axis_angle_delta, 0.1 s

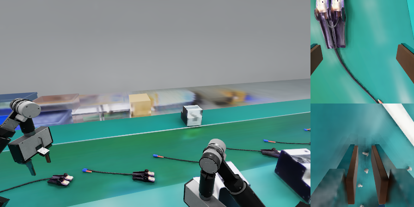R 468 -153 17, 0 0 -100, 81 58 0, 12. L 648 524 146, 0 0 -100, -99 17 0, 70. Base. Camera 117 -1 626, 94 1 -34, 0 -100 -2

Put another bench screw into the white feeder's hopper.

right position: 0.1 -0.1 -0.4; rotation: -0.86 -0.51 -0.01 0.2; gripper: 1.1
left position: 0.0 0.0 0.0; gripper: 6.9
base: 0.0 0.0 0.0
